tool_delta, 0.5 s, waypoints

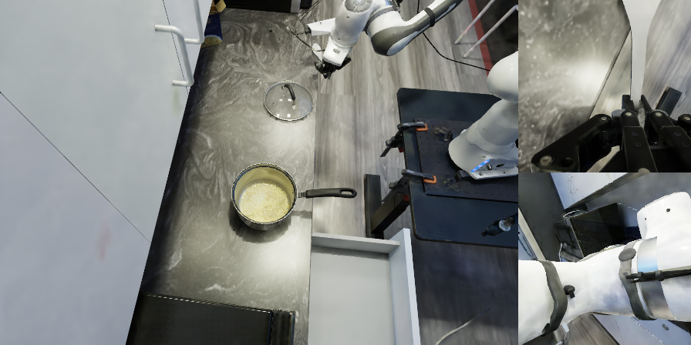R 255 953 887, -6 98 17, 95 0 31, 9. Camera 939, 1 89 45, 100 -1 0

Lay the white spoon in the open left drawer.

R510500447500500500492
